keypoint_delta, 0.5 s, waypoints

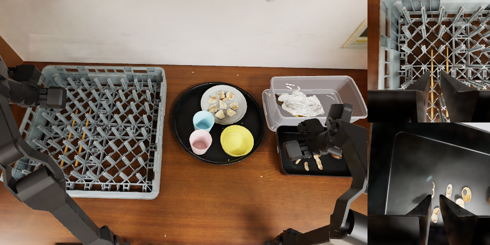R 423 753 261, 7 98 17, 98 -10 16, 11. L -438 605 376, 0 92 38, 100 1 -3, 13. Camera 805, -1 90 44, 100 1 0

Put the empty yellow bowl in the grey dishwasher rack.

R372487496400453563431482568 L500500500504500500495500500
